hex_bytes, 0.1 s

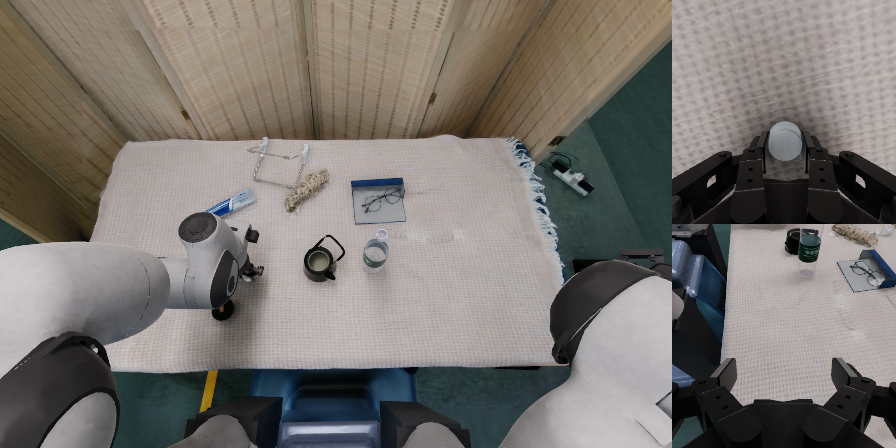R 535 615 133, -72 69 9, 12 -1 99, 85. L -258 834 225, 0 100 0, 98 0 -21, 28. Camera 861, -1 91 41, 100 1 0

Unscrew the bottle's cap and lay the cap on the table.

8007FC7FC80080080000A800800800800800800735
